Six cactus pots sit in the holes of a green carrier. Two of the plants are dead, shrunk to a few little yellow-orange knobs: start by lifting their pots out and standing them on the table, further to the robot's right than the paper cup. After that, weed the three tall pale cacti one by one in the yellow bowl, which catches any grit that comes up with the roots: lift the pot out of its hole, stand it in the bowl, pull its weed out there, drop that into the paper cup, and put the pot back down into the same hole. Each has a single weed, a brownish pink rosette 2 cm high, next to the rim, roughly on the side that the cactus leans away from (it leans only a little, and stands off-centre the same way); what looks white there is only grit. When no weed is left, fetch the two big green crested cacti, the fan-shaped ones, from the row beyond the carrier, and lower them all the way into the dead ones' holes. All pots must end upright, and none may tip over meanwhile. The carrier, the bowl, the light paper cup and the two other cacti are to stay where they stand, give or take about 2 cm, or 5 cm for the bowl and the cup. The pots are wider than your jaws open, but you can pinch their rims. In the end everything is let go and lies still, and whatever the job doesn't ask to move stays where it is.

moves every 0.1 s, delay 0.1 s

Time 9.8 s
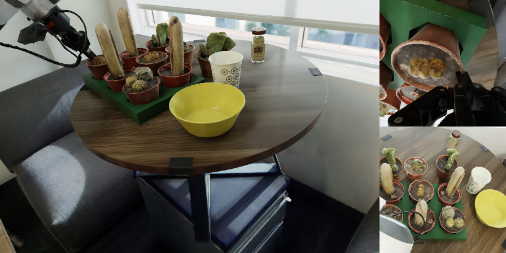C537 R411573458540589523421520558004e370459340

R509435500
R515430502
R529430504498499499495
R541432505498500499495
R550445506
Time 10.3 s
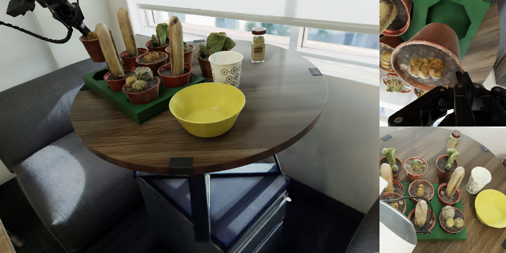C537 R414553457541588523422521559004e365456333

R553457506
R552467507498500501495
R537478507
R537483509
R539486510498499501495
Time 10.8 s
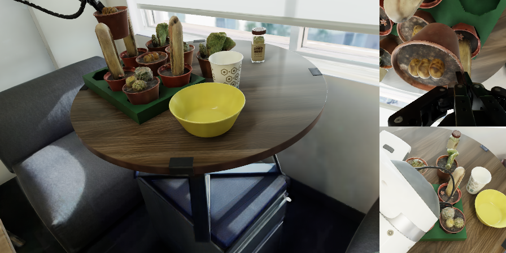C537 R431539457543588522424522561004e366456332

R547485510498500501495
R539487509
R542489508
R544490507498499502495
R550490506498499502496
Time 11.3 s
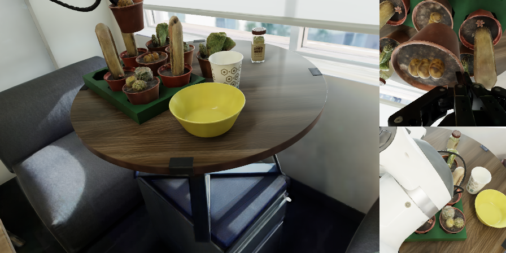C537 R443536457544587521425523562004e370458335

R541491506
R543492505
R544494504498499502495
R549493503
R540494504
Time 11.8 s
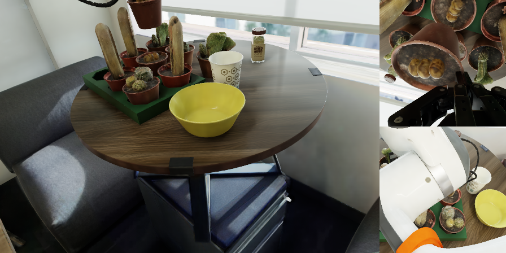C537 R458535456544588520426523563004e375460338

R543496502499499502495
R544497501499500502495
R550497498
R541497500
R543499498
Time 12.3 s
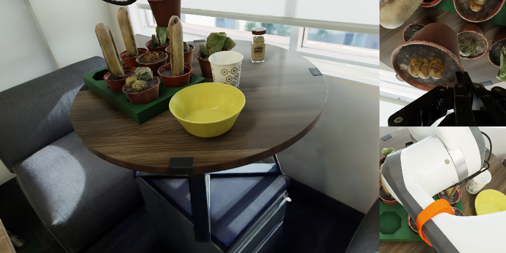C537 R472534454544588519427523564004e381462341

R544500497499499502495
R549501495
R540500497
R542501496499499501495
R544503495
